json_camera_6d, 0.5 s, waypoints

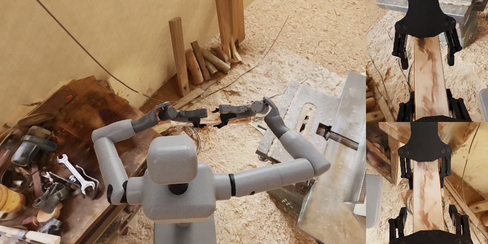R 175 -17 1155, -74 19 65, -5 -97 22, 72. L 116 -10 1170, 75 11 65, 5 97 -22, 50. Camera 1183, -2 -50 -87
{"right": {"position": [0.175, -0.017, 1.155], "rotation": [-0.676, -0.132, -0.725, -0.049, -0.974, 0.223], "gripper": 0.072}, "left": {"position": [0.116, -0.010, 1.170], "rotation": [0.658, -0.195, -0.727, 0.045, 0.974, -0.220], "gripper": 0.050}}

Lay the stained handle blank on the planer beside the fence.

{"right": {"position": [0.172, -0.012, 1.171], "rotation": [-0.677, -0.133, -0.724, -0.050, -0.973, 0.225], "gripper": 0.072}, "left": {"position": [0.116, -0.010, 1.170], "rotation": [0.658, -0.195, -0.727, 0.046, 0.975, -0.219], "gripper": 0.009}}
